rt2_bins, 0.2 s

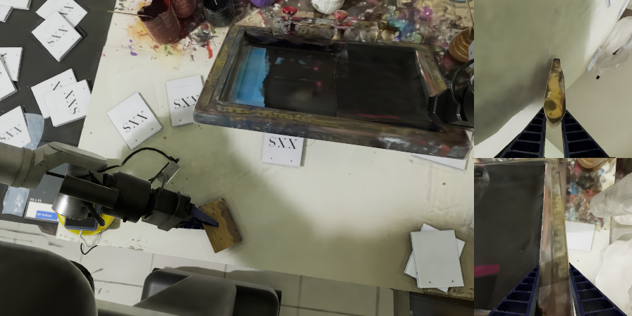R 426 -459 198, 25 0 -97, 1 -100 0, 39. L 183 -59 32, -8 -86 -51, 35 -51 79, 21. Camera 175 -177 875, 19 10 -98, 16 -98 -7

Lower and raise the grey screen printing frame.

0 146 128 146 128 139 129 171 128 128 128 128 128 128 255
